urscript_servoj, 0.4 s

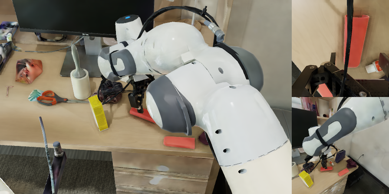R joints 22 53 -10 -76 2 121 140, 687 152 61, -11 -14 -98, 82 -57 -1, 72. Camera -137 266 936, 70 -10 -71, -14 -99 0
servoj([0.3819, 0.9244, -0.1793, -1.3212, 0.0272, 2.1064, 2.4483])
rq_move(47)

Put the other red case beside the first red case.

servoj([0.3838, 0.9314, -0.1815, -1.3092, 0.0257, 2.1025, 2.4586])
rq_move(48)
